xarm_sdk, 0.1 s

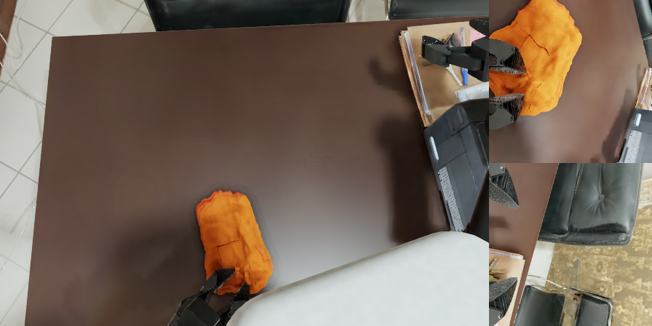R 595 -337 205, 79 20 -58, 27 -96 4, 92. L 173 74 30, 56 -56 -61, -70 -71 1, 25. Camera 154 64 852, 30 -2 -95, -6 -100 0
right.set_servo_cartesian([595.5, -336.7, 205.1, 176.4, -54.3, 18.8])
right.set_gripper_position(850)
left.set_servo_cartesian([173.5, 73.9, 30.0, 179.3, -52.1, -44.1])
left.set_gripper_position(228)

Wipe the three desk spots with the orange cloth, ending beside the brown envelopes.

left.set_servo_cartesian([168.6, 112.2, 29.1, 179.6, -51.5, -43.6])
left.set_gripper_position(0)
